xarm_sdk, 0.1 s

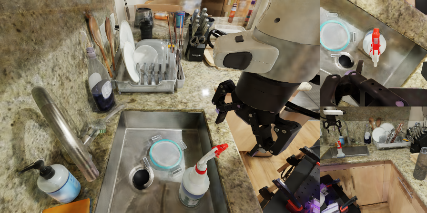R 345 357 395, 0 0 -100, -99 12 0, 88. Camera 281 604 673, 58 -43 -69, -58 -81 1
arm.set_servo_cartesian([345.4, 356.5, 394.8, 179.8, 0.0, -96.9])
arm.set_gripper_position(849)

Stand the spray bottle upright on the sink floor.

arm.set_servo_cartesian([345.2, 357.0, 394.9, 179.8, 0.0, -96.9])
